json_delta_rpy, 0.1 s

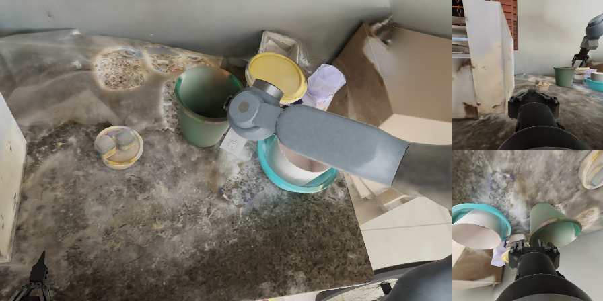R 643 -286 192, 61 -24 -76, 49 87 11, 48. L 317 165 119, 99 -10 -10, -10 -100 0, 0. Camera 144 0 857, 47 -29 -84, -14 -96 25

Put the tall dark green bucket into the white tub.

{"right": {"position": {"x": 6.8, "y": -1.4, "z": -6.2}, "grip": 0.47}}
